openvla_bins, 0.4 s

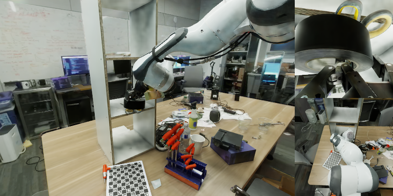R -103 17 822, -58 59 56, -64 10 -76, 36. Camera 628, 0 -96 -29

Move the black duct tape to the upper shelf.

128 128 128 127 127 128 0
